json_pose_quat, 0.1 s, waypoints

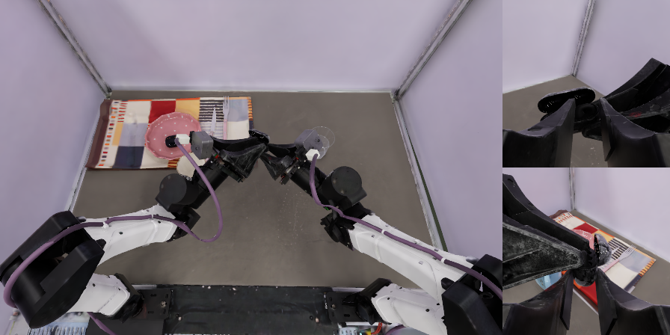R 328 -37 264, 64 75 14, 76 -65 1, 25. L 330 -15 289, 64 -68 36, -77 -57 30, 29. Camera 12 -10 801, 45 1 -89, 1 -100 0
{"right": {"position": [0.328, -0.037, 0.264], "rotation": [0.313, -0.595, -0.278, -0.686], "gripper": 0.025}, "left": {"position": [0.330, -0.015, 0.289], "rotation": [0.445, 0.551, -0.138, 0.693], "gripper": 0.029}}

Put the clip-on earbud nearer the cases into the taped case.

{"right": {"position": [0.327, -0.037, 0.268], "rotation": [0.310, -0.588, -0.275, -0.694], "gripper": 0.009}, "left": {"position": [0.331, -0.013, 0.288], "rotation": [0.440, 0.557, -0.134, 0.692], "gripper": 0.028}}
